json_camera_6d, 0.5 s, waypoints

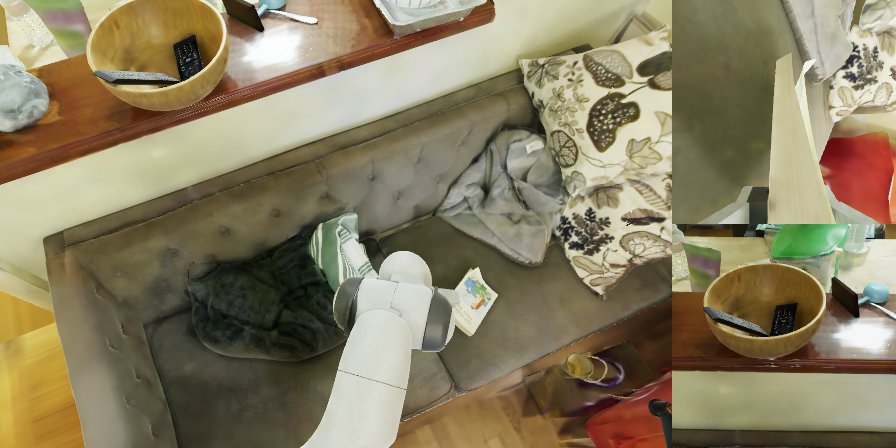R 341 251 1348, 88 12 46, 46 -39 -79, 18. Camera 1526, 0 -42 -91
{"arm": {"position": [0.341, 0.251, 1.348], "rotation": [-0.082, -0.912, 0.401, 0.464, -0.391, -0.795], "gripper": 0.018}}

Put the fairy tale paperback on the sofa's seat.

{"arm": {"position": [0.339, 0.257, 1.350], "rotation": [-0.063, -0.915, 0.398, 0.472, -0.379, -0.796], "gripper": 0.000}}
